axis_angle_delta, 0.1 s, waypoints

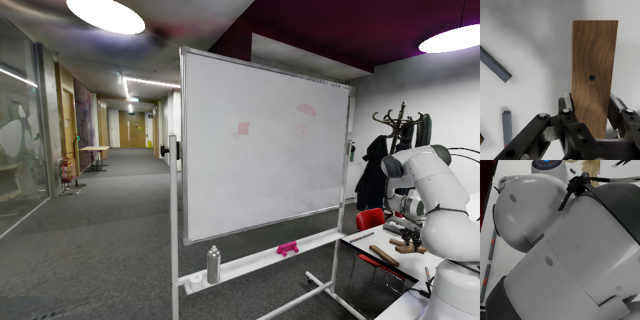R 524 278 52, -1 -3 -100, 37 93 -4, 39. Camera -859 -121 665, 49 86 -13, 87 -49 4

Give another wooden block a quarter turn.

position: -1.6 -2.1 -2.4; rotation: 0.11 -0.01 0.99 19.8; gripper: 0.0
